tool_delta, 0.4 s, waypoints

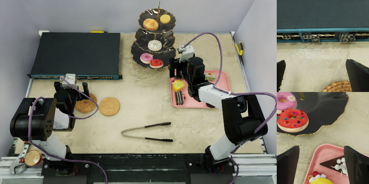R 197 839 594, -26 37 89, 95 -4 29, 66. L -291 900 512, 0 23 97, 100 3 -1, 88. Camera 954, 1 88 47, 100 -1 0

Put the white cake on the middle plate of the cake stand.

R486555473552487476499 L500500500500500500500
